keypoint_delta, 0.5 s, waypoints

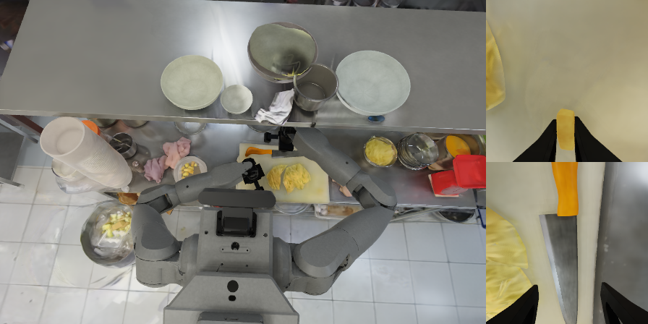R 217 1278 511, -2 100 -1, 6 1 100, 53. L 75 1356 369, 15 99 5, -91 16 -37, 15. Camera 1409, 1 95 32, 100 -1 0

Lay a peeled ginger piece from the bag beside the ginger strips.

R500500500500500496500500505 L498500503512498507485502496
